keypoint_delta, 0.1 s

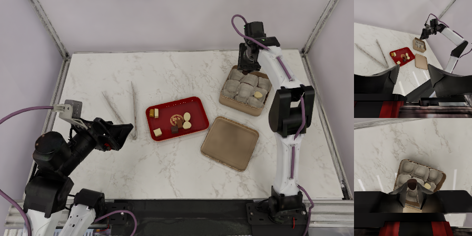R 256 836 712, 6 83 55, 99 0 -10, 30. L -185 643 354, 51 13 85, 77 -50 -39, 87. Camera 955, -2 86 50, 100 3 0

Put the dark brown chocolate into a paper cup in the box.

R514512509515497504488498504 L500500500
